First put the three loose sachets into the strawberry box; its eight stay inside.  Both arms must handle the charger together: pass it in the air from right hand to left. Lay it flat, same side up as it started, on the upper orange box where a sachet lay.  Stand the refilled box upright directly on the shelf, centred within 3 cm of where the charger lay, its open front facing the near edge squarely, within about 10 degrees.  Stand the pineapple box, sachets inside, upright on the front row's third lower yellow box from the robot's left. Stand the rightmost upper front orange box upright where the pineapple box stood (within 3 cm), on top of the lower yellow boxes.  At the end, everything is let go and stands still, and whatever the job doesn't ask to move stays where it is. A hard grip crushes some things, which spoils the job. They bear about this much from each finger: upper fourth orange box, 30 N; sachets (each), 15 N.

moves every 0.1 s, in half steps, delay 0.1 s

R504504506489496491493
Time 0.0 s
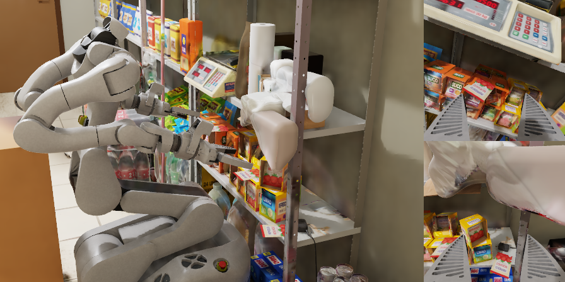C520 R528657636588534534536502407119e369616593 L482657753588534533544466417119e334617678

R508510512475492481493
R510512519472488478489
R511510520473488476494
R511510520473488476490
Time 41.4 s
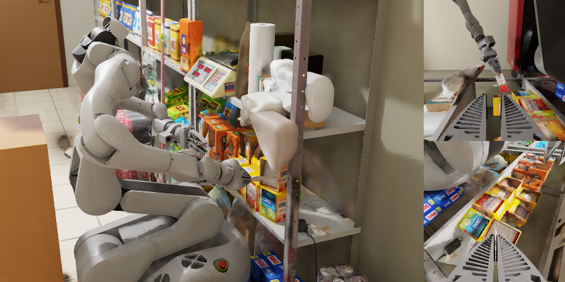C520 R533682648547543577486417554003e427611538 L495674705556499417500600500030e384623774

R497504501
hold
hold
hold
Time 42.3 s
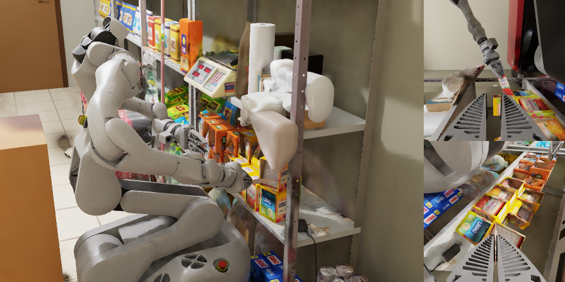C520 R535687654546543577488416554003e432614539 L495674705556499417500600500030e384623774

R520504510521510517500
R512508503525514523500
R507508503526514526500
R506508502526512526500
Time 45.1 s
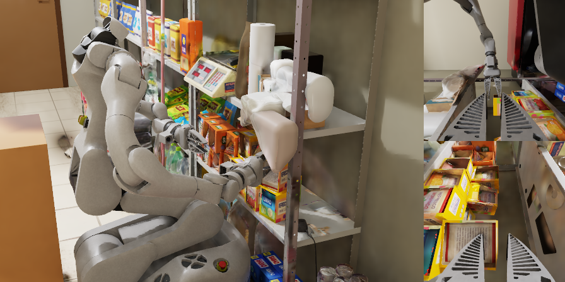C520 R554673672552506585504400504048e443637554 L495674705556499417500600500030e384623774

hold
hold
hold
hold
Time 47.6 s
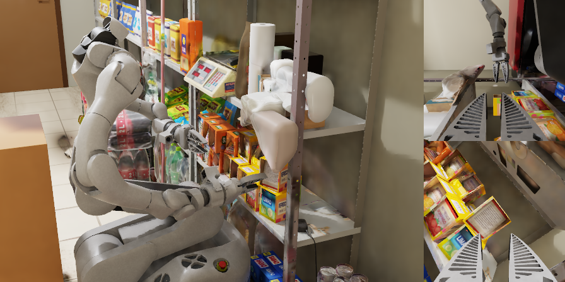C520 R544685649581505559541424450058e412637559 L495674705556499417500600500030e384623774

R496538468522520526500
R496538468520520525500
R500540474521520523508
R504542478521520523508
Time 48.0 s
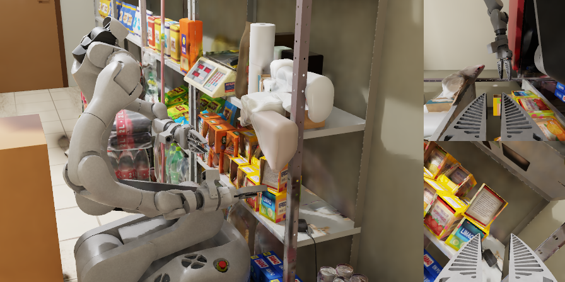C520 R544692643587511548545441433061e407638564 L495674705556499417500600500030e384623774

R516544481520520525500
R526544484520520525500
R533540492521520523500
R540542497521520523500
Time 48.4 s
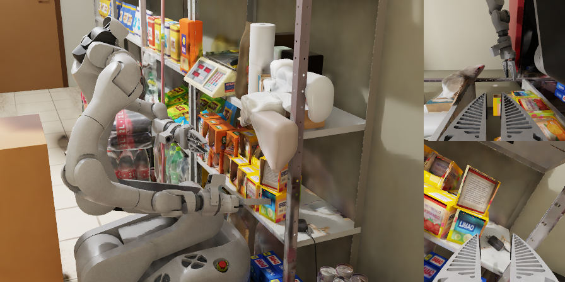C520 R547700640590520539544458420065e405641569 L495674705556499417500600500030e384623774

R549546502521520523500
R552548506521520523500
R553544508520520521500
R546536508517516517500
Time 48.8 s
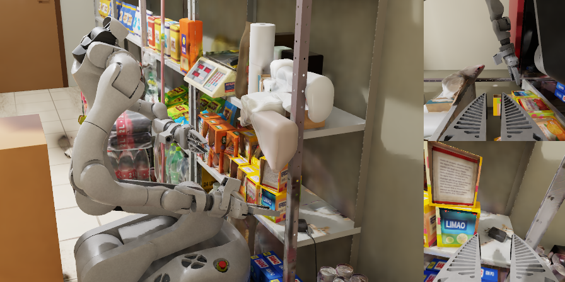C520 R558711640591531529536481409065e409648580 L495674705556499417500600500030e384623774

R538530507514512514500
R523516501505508509500
R520514497504506506500
R520516497506508507500
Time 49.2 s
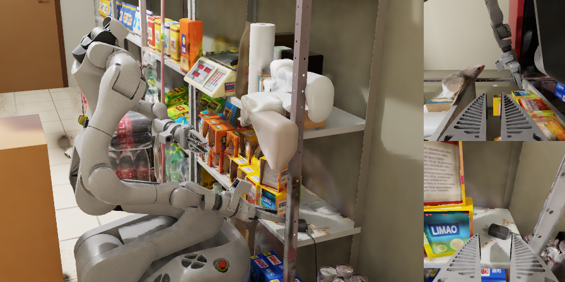C520 R563715642590536526531490406065e413652586 L495674705556499417500600500030e384623774

R521516496505508509500
R517512494506506507500
R516510493504504506500
R512510496502504505500
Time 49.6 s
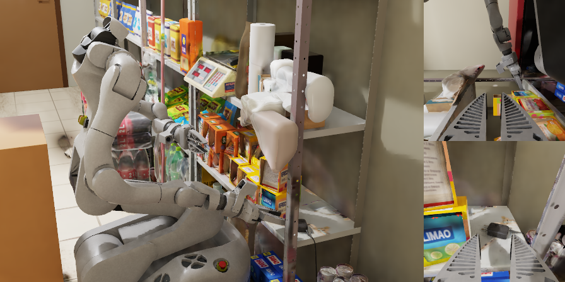C520 R566718642589539524528496404065e415654590 L495674705556499417500600500030e384623774

R510508496
R511510494503504503500
R511510494502506505500
R509508495
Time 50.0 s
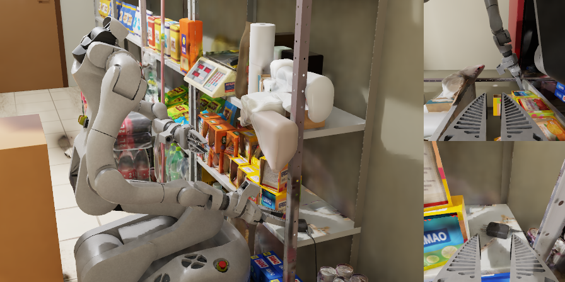C520 R568720643588541523526498403065e417655591 L495674705556499417500600500030e384623774

R504502495
R502502494
R500504494
R500502494
R500502494
R502502494
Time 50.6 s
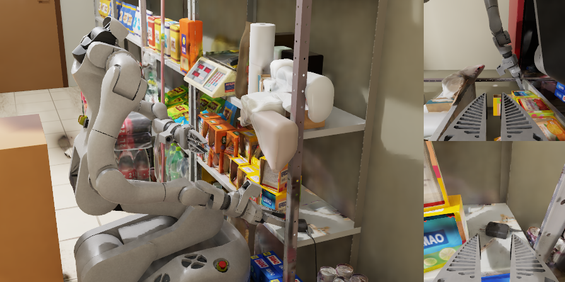C520 R569720642588541522525498403065e417655592 L495674705556499417500600500030e384623774

hold
hold
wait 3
R514506503
R527514507
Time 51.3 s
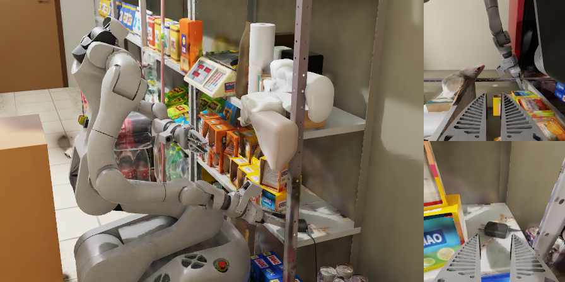C520 R569720642588541522525498403065e418655592 L495674705556499417500600500030e384623774

R534514512503498499500
R535512514
R536510512
R538510513
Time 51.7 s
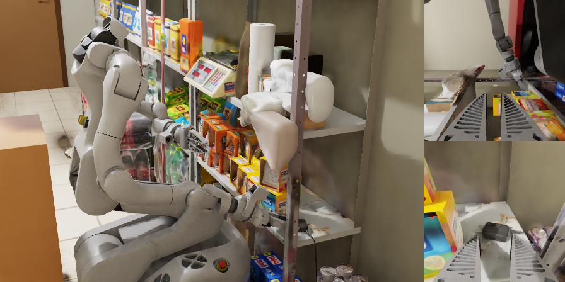C520 R576725644588542523526499403064e424657595 L495674705556499417500600500030e384623774

R524504510501500498485
R511496504501500498485
R500496504500498500492
R500496504500498500493
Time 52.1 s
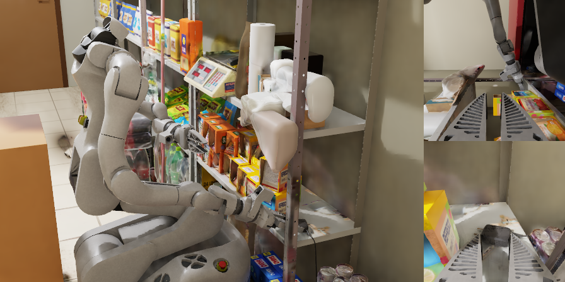C520 R579725644588541523525499403058e427658597 L495674705556499417500600500030e384623774

R501498503500500500493
R487474499497498497490
R474450496496494494490
R449458488490486487490
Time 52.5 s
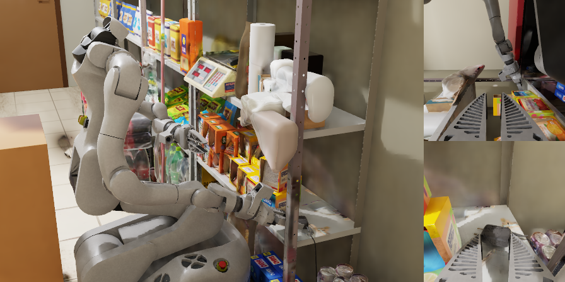C520 R578719645589539524527498404058e424657594 L495674705556499417500600500030e384623774

R433472484486480481490
R445486491491484485490
R444486495491484485490
R434478493486480481490
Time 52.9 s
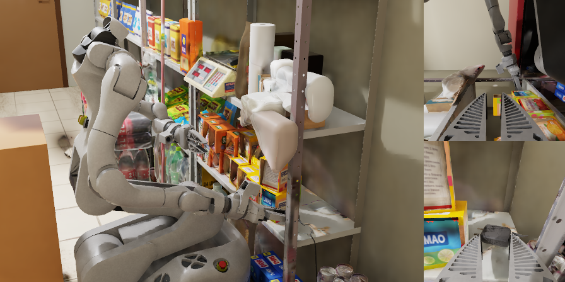C520 R569714642590531530536488407058e417654586 L495674705556499417500600500030e384623774

R442490494488484487490
R442490494489484485490
R433480495487478480490
R446490495490484487490
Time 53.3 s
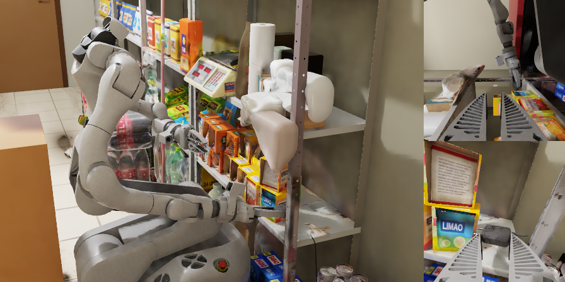C520 R556709642589521541545473415057e411649578 L495674705556499417500600500030e384623774

R448488494489484485490
R439476495485478479490
R434478497484474476490
R438480503482474475490
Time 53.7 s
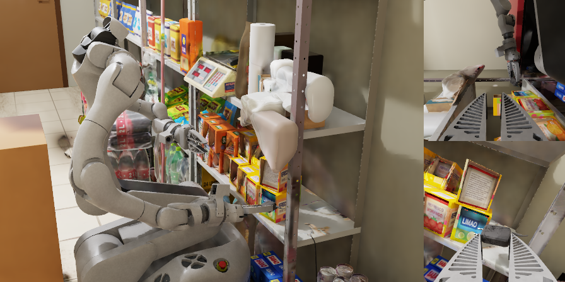C520 R546704641585513551552459425057e409644571 L495674705556499417500600500030e384623774

R449482510482474475490
R455482514484474476490
R462482519484476474490
R471482525484476474490
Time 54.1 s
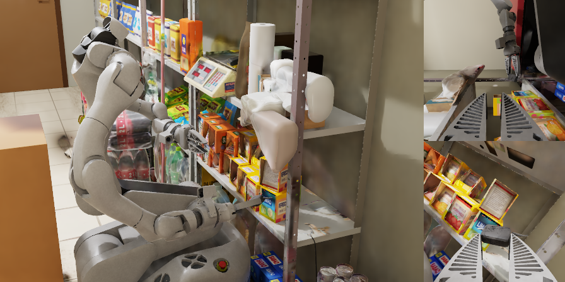C520 R537701644577507563555443439057e411642566 L495674705556499417500600500030e384623774

R479480530484474474490
R484480535484474474490
R488480536484474474490 L503502497500498500512
R487480538484474474490 L509506493500498500512
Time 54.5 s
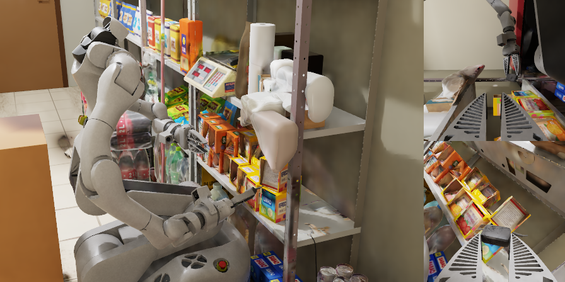C520 R531698652564502577552425459057e418643564 L495675705556500417500600500035e384624774

R486480540484476474490 L514504493500496500506
R484478539485476472490 L516504493
R483474543485474472490 L514504493500498500512
R482472545484474474490 L516504491500496500512
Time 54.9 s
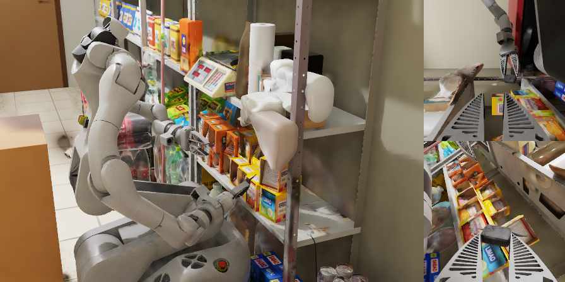C520 R528695659551501586544414475057e425644562 L497676704557500418500600500043e384625773

R481468546484474474490 L516504491498496499506
R479470548485474472490 L515504491
R478472549485474472490 L514506493500496500512
R478468549484476474490 L516506493501496498512
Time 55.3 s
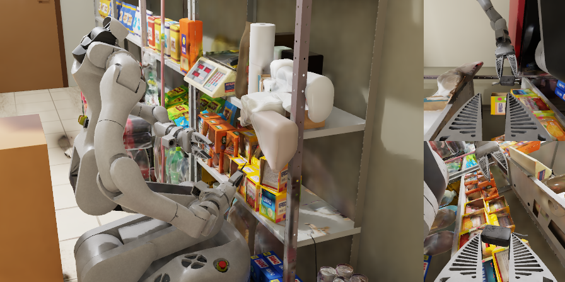C520 R522689669533503594528404493057e432643560 L500678702559500419500600500057e385627772

R475468552484476474490 L514504493500496500506
R477468553483476472490 L515506491
R481470548484476474490 L514502493498498499512
R484472541487480480490 L513500494498496499512
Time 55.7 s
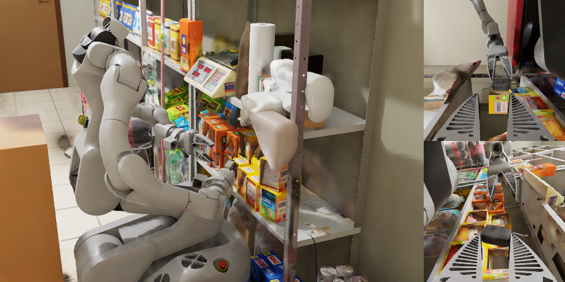C520 R517684679518510598511401508057e438641558 L502679701561500421500600500067e385629771

R482478534490484483490 L510502496500496500507
R487488521496490490490 L506500496
R491492516497492492490 L505498498
R486494518495492491490 L507498499
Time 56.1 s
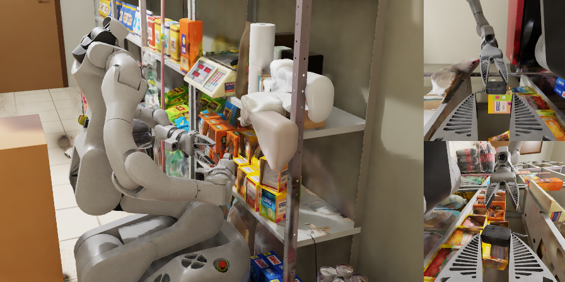C520 R515681684511513598501401513057e443641558 L503679700562500421499600500073e385630770

R484492517495490491490 L507500499
R488494514496492494490 L507500499
R488496513495494496490 L507500499
R487496512495494496490 L504502500
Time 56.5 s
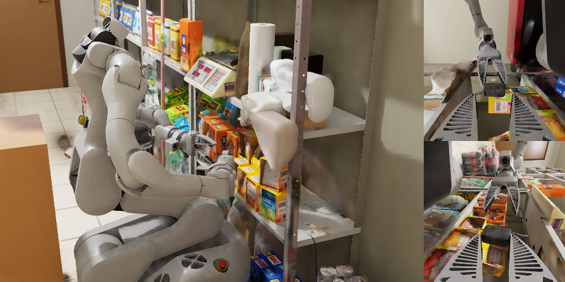C520 R514680687507516598496401516057e445640558 L504679699562500422500600499073e385630770

R489494511497494497490 L504502500
R491494511498494495490 L505502498
R488496513498494495490 L505500498
R488500508
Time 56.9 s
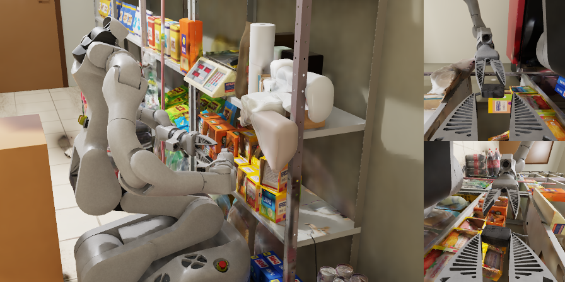C520 R513678688505517598493402518057e446640557 L504679699562500422500600499073e386630770

R492502503
R493502501
R493504501
R493504501
R493502501
R494502500
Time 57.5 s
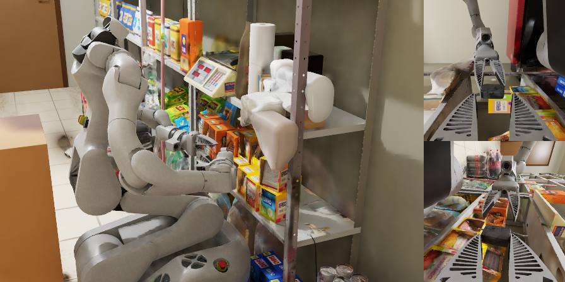C520 R513678689505518598491402518057e447640558 L505679699562500422500600499073e386631770

R496502500
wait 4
L512498487503494497500
L525494476506492496500
L526490467501494496500
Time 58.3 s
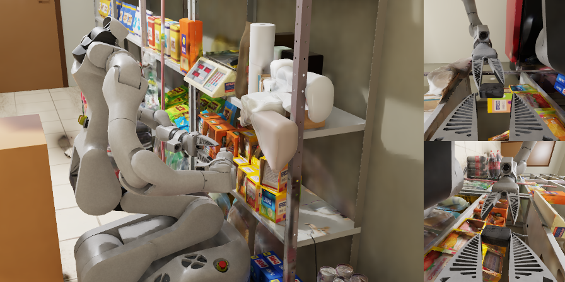C520 R512678689504518598491402518057e447640558 L507680697564502423501600503073e385632768

L529492466
L517494479498500499477
L509490495498500499477
L502496501500500500491
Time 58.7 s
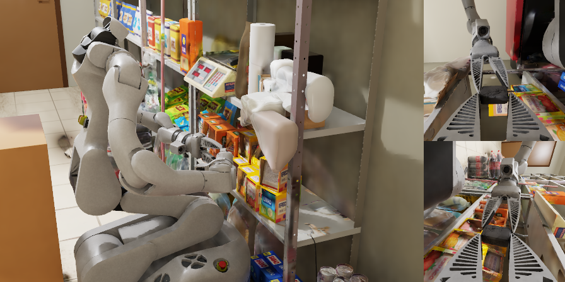C520 R512679689504519598491402519057e447640558 L511679693565501424502600502059e385634767

R499496502 L500498500500500500493
R499496502 L500498500500500500493
R499496502 L500498500500500500493
R499496502
R499496502
R499496502501500503519
R498496499501500503519
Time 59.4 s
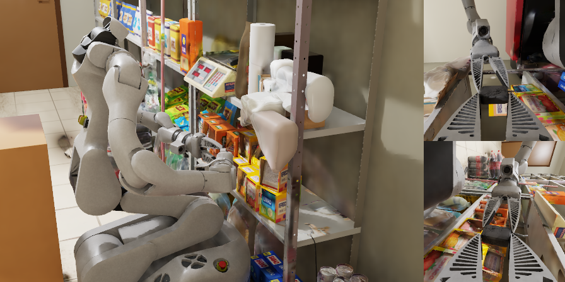C520 R512679689504518598492402519062e447639557 L511679693565501424502600503058e385634767

R499494476500500500513 L490498515497498501490
R502492453 L477494532
R506498459500504500494 L479490548486492507504
R510504476501508503494 L487488555478488513500
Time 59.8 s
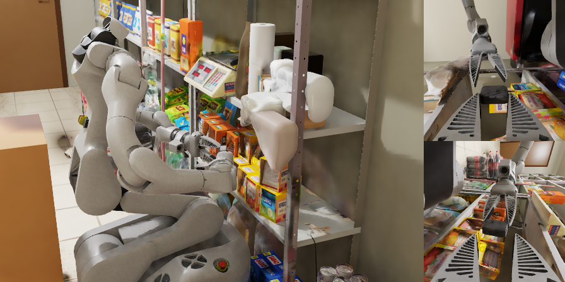C520 R512676683505517598492402517072e445638555 L509677698567499426500600499058e383632767

R520504482502512501500 L490490558474486517500
R526500483503512499500 L491488561473484519490
R526500483503512499500 L489492560473482519490
R528500483502514501500 L490494558473482519504
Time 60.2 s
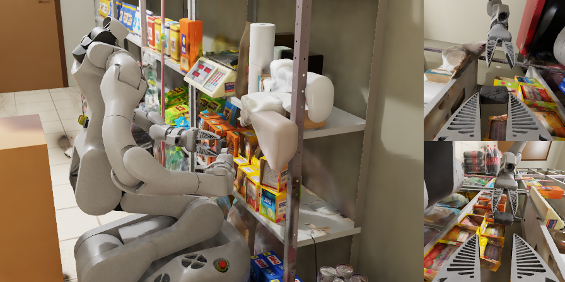C520 R515676681511515598493401516068e441637554 L508674711576494436490597479058e378630768

R530500484502516501490 L490494556473484519500
R532498485503516499490 L490492556471484519500
R532500485504516500500 L492492553471484519500
R532500485504516500500 L492494551473484519490
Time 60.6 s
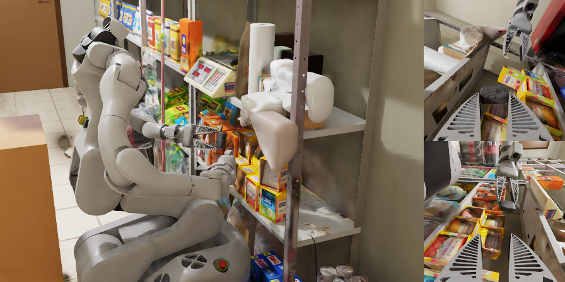C520 R520676678520512597495401514057e437638554 L508671723584492447481588457058e373627768

R535500484503516499500 L494494552473484519490
R535498484503516499500 L496496548473484519504
R533500483503516499491 L497496546475482518500
R533500483503516499491 L495496543475482518500
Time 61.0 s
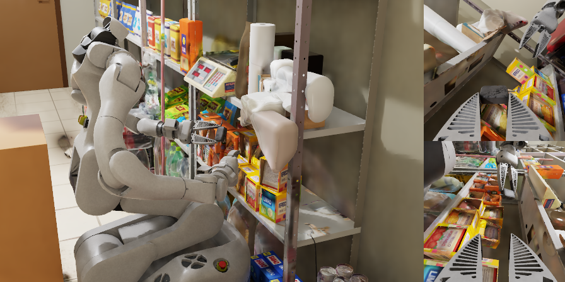C520 R525675676529510595496401511055e433639555 L508669733591493458478577440058e369623769

R535500484502516501500 L494500541473484519500
R535500484502516501500 L496500542472484521500
R535498484504518500500 L497500544473484519500
R533498481504518500500 L496506542473484519500e480468503
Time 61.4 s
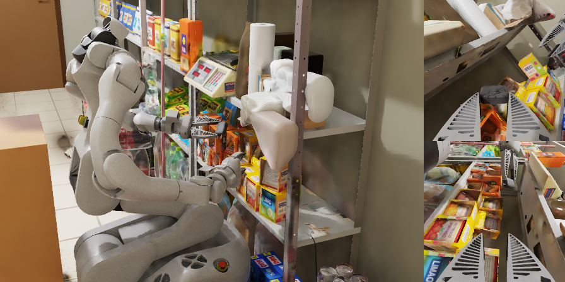C520 R531675674539507592498400509048e428640558 L508667744596499473478558421058e364615771

R531500482504516500491 L497506546473484519490e480468503
R530500484503516499491 L496508548473484519490
R530502484502516501500 L497510551473484519504
R528502485504516501500 L497512551472484521500
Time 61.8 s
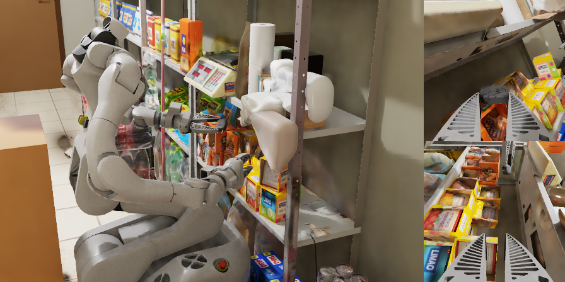C520 R537674671549504587498400506038e424642561 L509667756599507484483538409057e361608772

R529502486504516501500 L496514552470484520500
R529502486502516501500 L497518551473484519500e484476498
R528502485502514501491 L498516553473484519500e481482494
R525502486504512501491 L497514551476484516500
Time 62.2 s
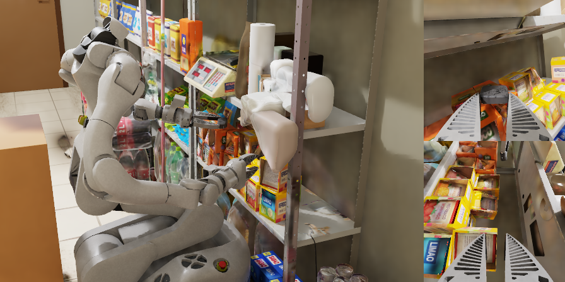C520 R542673669557502582499400503034e421643563 L510668768598518494491517402058e359602773

R520502489502510501500 L495514533482490512500
R520502489500510500500 L498510527485492509500
R519502490501510498500 L500508528488492508500
R516502491502508501500 L499506523488494508500
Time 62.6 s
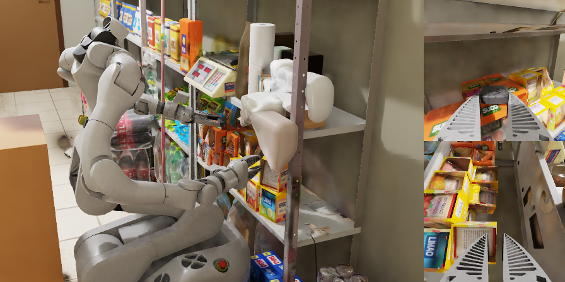C520 R545673667562501579499400502029e419644566 L510670775597524499497505400058e357599772

R515502491502506501500 L499504519491494507500
R515500491500506500500 L498506514493496506500
R512502492 L499504508
R511500494500504500500 L500506504e495510496
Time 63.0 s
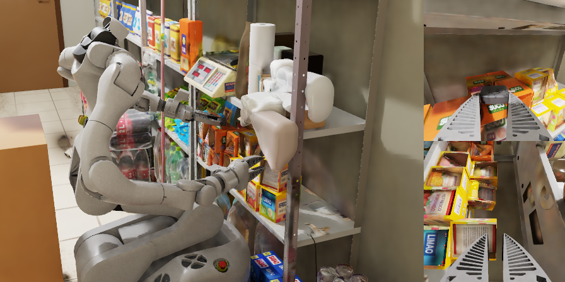C520 R546673666564500577499400501029e418645567 L510671778596528500500500400058e357598772

R514502493500506500500 L500508504e497514497
R516502493502508501500 L501508507
R516500493502508501500 L500508504500498500490
R518498492501508498500 L501506503500498500504
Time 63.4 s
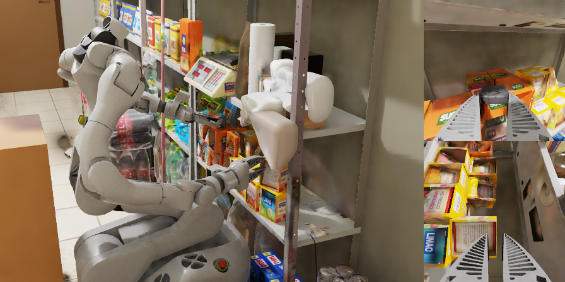C520 R548673666567500575500400500029e417646568 L509673778596529500500499400057e357599772

R513500494 L503502503
R508500497 L502498505
R506502496 L500498504
R506502496 L500498504
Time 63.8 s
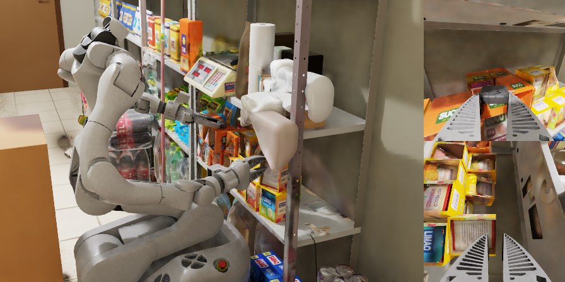C520 R549673665568499573499400499029e416646569 L509674778596529500501499400057e357600772

R506502496 L500498504
R506502496 L501498503
R505502498
R503502497
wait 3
L500500500500500500516
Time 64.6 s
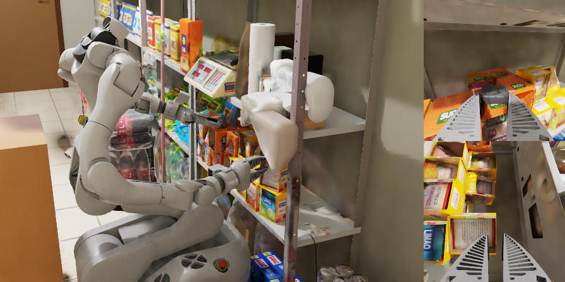C520 R550673665568499573499400500029e416646570 L510674779596529501501500400057e357600772

L500498500500500500516
L471490497503502499511
L443482497507502499500
L440500493
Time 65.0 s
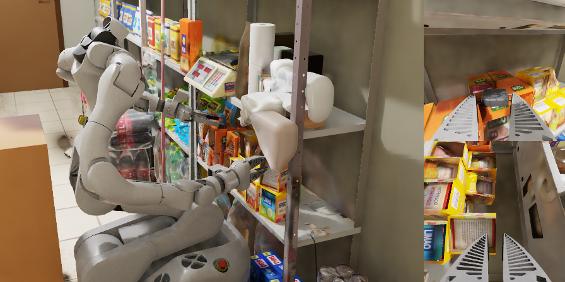C520 R550673665568499573499400500029e416646570 L505670779596527501500503400072e354599771

L465510486515502500500
L485504479530504495500
L492500477535506494492
L494500478535506494492
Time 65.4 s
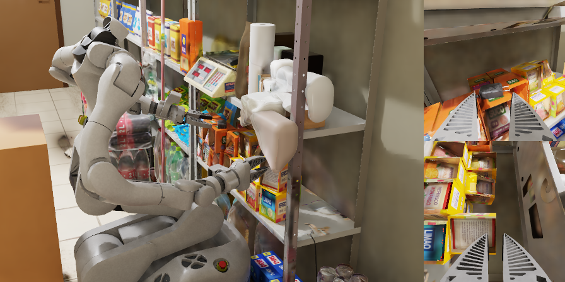C520 R550673665568499573499400500029e416646570 L501671775597525502497522402068e350599768

L498502473535504493500e497518492
L505500472535504493500e499522493
L513494473535504493492
L515498469537506493492
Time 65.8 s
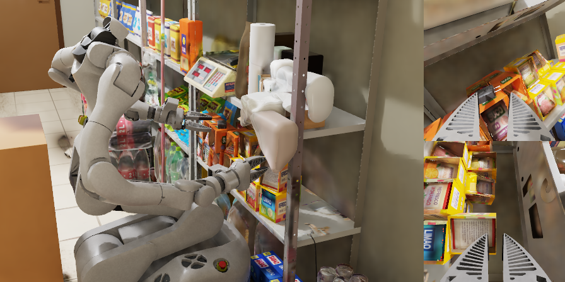C520 R550673665568499573499400500029e416646570 L501671769598520504495544410061e350601767

L522500461537506493500
L527500459537504493500
L534496458537504493492
L539496456537506493492
